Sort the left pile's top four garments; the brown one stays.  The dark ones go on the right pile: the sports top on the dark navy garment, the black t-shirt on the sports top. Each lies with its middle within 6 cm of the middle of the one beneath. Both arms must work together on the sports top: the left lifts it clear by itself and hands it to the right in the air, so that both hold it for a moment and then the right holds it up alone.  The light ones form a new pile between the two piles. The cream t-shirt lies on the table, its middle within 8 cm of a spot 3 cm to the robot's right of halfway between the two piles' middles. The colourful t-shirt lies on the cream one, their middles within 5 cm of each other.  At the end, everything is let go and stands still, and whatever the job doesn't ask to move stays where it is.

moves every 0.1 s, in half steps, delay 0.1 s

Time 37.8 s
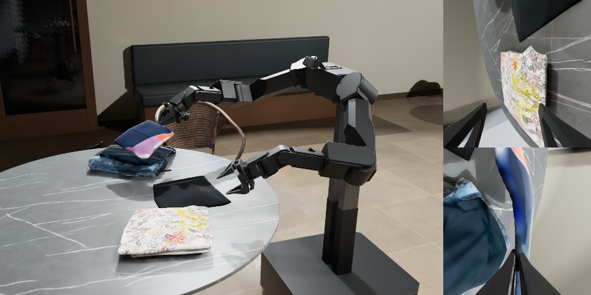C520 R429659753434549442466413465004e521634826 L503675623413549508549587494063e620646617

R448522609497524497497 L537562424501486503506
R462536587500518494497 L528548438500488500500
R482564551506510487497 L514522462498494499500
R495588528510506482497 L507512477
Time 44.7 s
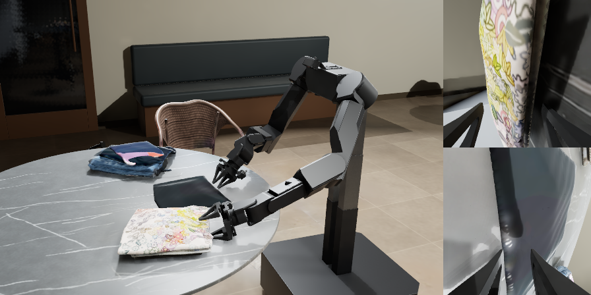C520 R495707696435568467438427472024e547682786 L485700598406531489531595503063e598657630

R487502506504500501483 L484504524502504501460
R487498506501500503492 L484502524502504501465
R486498506501500503492 L483500526502502501478
R487498506504500501492 L483500526502502501481
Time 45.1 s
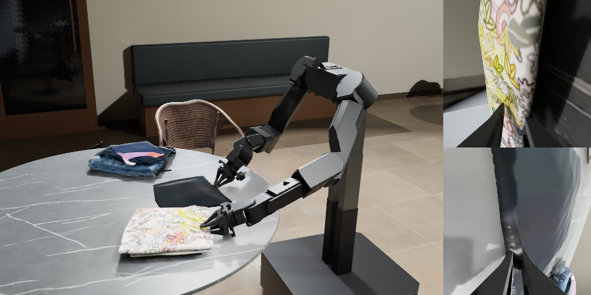C520 R495708697435568467438427471009e547681786 L485701598406532489532595503020e596657630

R487498506 L484498524502504501481
R490498505 L488500519502504501481
R494476505 L491484516499502510490
R496454505 L495468509498502518490
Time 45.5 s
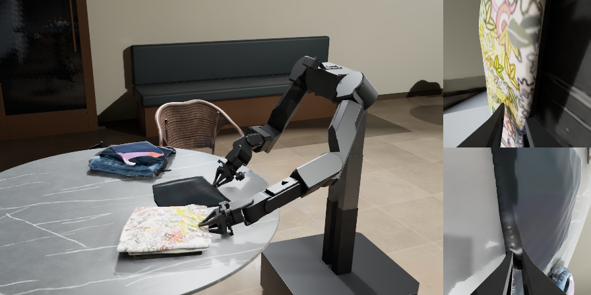C520 R494708697435569468438428470009e546680786 L483700600405531489531595503020e596657631

R496416499 L500452500498500527490
R494390494492500504492 L502434494497500535490
R494390487490500505492 L501430492499498535490
R499402483490500505492 L497434491499498529490
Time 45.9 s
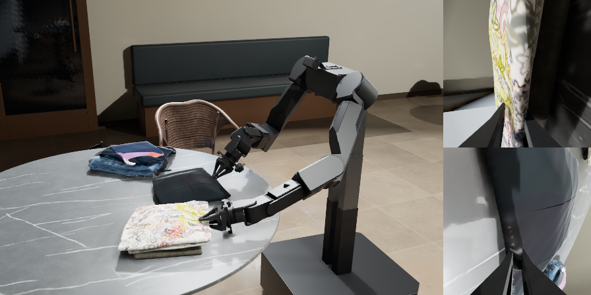C520 R493697700435570471437429468009e544679785 L483695602402516490516599500018e597660632

R506442481491498501492 L495452494500498519490
R507470485494498500492e492492493 L495466494501498511490
R505486491e494494500 L499472491501498509490
R499486496 L499470489501498509490
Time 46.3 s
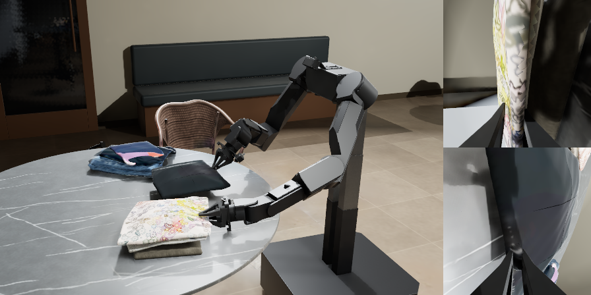C520 R493688698435570469437428470009e543677783 L483692602401509491509600499018e598660633

R499490497 L499470489501498509490
R501492498 L499470489501498509490
R501492498 L498476493500498506490
R501492498 L497482495
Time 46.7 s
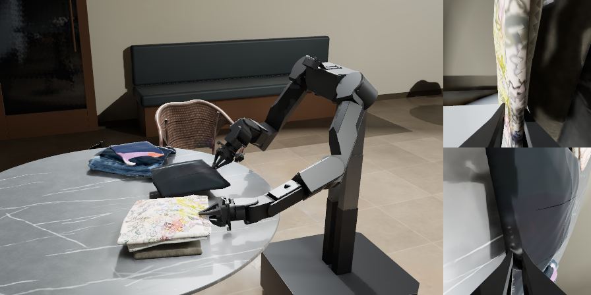C520 R493688697435569469438428470009e542677783 L483690602401507490507600500018e598661633

R501494498 L499486496
R501496498 L500490494
L499492496
L499494496
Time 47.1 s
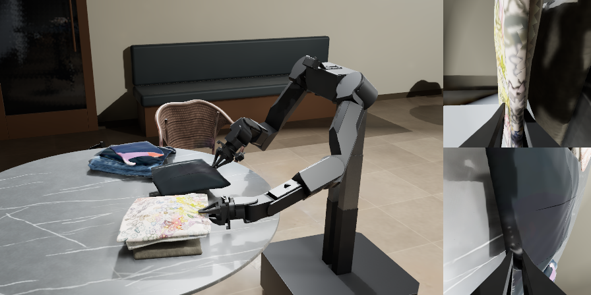C520 R493687697435569468438427470009e542677783 L482689602401505490506600500018e598661632

L499494496
L499496497
hold
hold
hold
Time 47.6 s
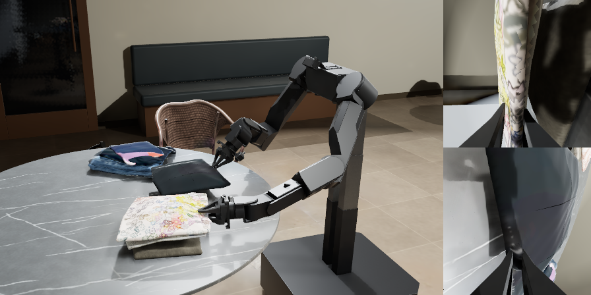C520 R493687697435569468438427470009e542676783 L482688602401505490505600500018e598660632

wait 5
R489488515
R478476531
R451460562 L495502517
R430454587 L488502536500502500490
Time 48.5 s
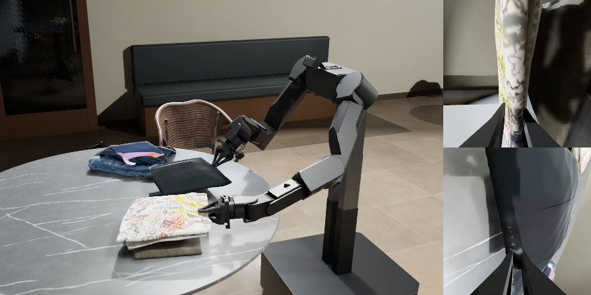C520 R493685698436569467438428468009e541676783 L482688602401505490505600500018e598660632

R415468607499506504492 L476502583498508499490
R414486611 L464508619499512497490
R412502623 L455512649501516498490
R409504628 L451512661500518500490
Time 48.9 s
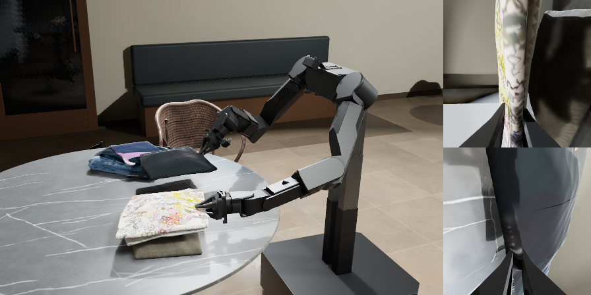C520 R478679718435568466439427469009e535670800 L478687610401505488505600501018e598662634

R404504629503506499492 L454508657500516500490
R401506632504508499492 L460508647501514498490
R401506634504508499492 L461508643498514499490
R405510633505508497492 L460508645498514499490
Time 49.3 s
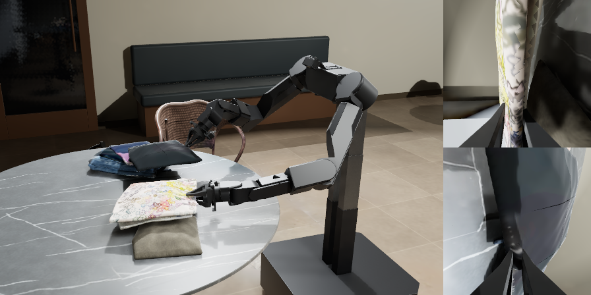C520 R461678740435567465440426470009e531660818 L470688635400506494506600500018e592667641

R409514633505508497492 L459510649501514498490
R409516635505508497492 L459502649500514500490
R416516626505508497492 L459496642500512500490
R423514618506508495492 L459496634498512499490
